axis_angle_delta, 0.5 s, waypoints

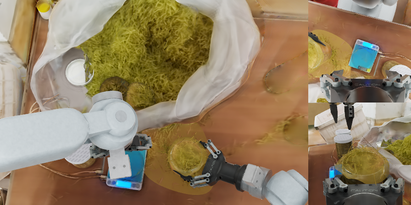R 330 -80 122, 28 85 -44, 95 -31 0, 85. L 313 70 202, 0 0 -100, -27 96 0, 101. Camera 133 -27 1250, 29 3 -96, 10 -100 0

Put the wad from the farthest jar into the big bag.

right position: -1.8 11.5 -1.6; rotation: -0.01 -0.01 1.00 17.6; gripper: 7.4
left position: 0.0 0.0 0.0; rotation: 0.48 -0.08 -0.87 0.1; gripper: 10.1
